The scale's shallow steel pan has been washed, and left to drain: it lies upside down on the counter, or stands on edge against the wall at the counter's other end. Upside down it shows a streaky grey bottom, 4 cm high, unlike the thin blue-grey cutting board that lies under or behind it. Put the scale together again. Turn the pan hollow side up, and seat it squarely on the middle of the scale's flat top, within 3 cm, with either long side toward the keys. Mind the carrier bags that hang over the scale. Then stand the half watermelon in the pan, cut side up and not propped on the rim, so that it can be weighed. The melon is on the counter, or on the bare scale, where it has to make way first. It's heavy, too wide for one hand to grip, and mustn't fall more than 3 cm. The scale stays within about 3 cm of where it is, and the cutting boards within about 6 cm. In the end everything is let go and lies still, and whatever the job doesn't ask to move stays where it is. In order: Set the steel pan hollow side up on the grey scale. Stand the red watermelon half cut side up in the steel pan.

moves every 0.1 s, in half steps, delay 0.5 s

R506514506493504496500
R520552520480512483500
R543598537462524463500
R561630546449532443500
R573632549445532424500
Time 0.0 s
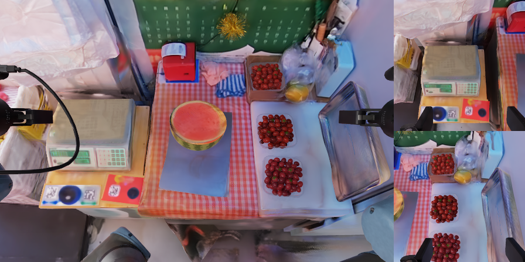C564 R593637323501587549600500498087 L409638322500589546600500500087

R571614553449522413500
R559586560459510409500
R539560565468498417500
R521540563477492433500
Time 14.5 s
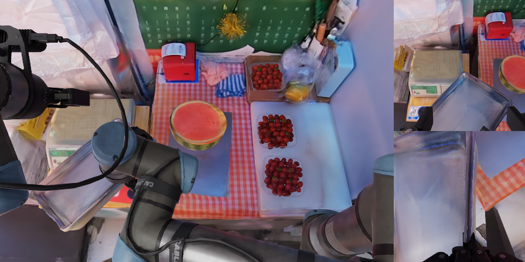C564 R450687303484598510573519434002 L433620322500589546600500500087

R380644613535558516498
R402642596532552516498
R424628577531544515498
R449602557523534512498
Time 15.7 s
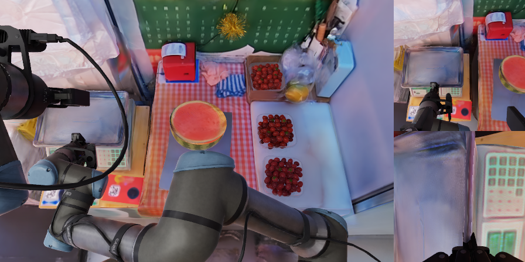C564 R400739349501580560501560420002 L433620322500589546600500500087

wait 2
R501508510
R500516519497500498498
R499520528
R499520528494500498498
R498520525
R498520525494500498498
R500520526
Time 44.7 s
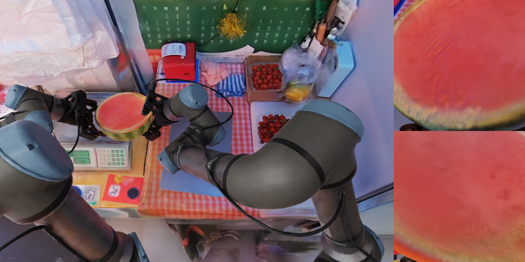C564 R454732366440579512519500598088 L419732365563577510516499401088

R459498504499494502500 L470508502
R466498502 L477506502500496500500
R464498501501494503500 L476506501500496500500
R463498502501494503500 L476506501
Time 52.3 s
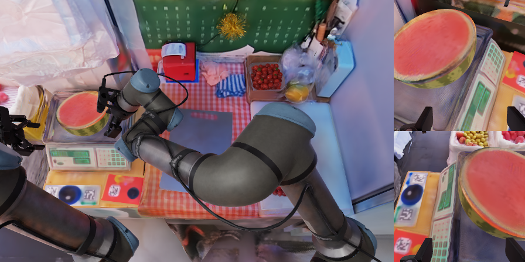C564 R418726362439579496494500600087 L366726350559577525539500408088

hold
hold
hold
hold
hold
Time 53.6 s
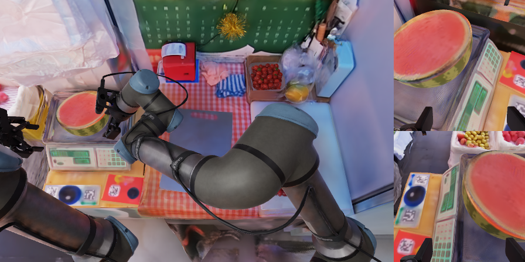C564 R418724361439579496494500600087 L366725349559577525539500408088

done
